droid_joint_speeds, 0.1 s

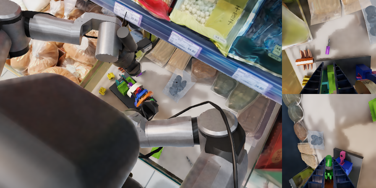R joints -78 -23 101 -121 -28 105 137, 318 -31 104, 64 -12 -76, -74 18 -65, 14. L joints -63 50 -67 -96 63 65 43, 416 120 72, 22 -14 -97, -27 -96 8, 22. Camera 112 -112 886, 28 18 -94, 54 -84 0

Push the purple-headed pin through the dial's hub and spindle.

[0.00, 0.00, 0.00, 0.00, 0.00, 0.00, 0.00, 1.00, 0.18, -0.22, 0.10, 0.27, -0.20, -0.07, 0.51, 0.79]
